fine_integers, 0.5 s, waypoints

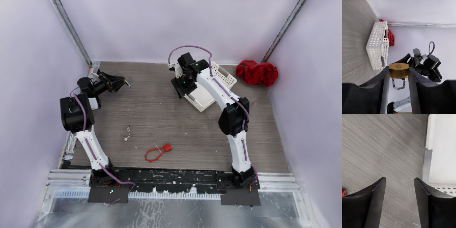R 415 -44 132, 25 28 -93, 63 -77 -6, 48. L 485 287 157, 69 -72 -1, 2 1 100, 30. Camera -138 22 933, 48 0 -88, 1 -100 1
41537,-4436,13233,-27497,-9664,-5030,4842,48528,28655,15666,14880,6198,5787,2959

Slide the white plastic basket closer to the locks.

44495,-8996,11941,-27923,-10413,-4756,4860,48481,28594,15684,14890,6161,5779,0
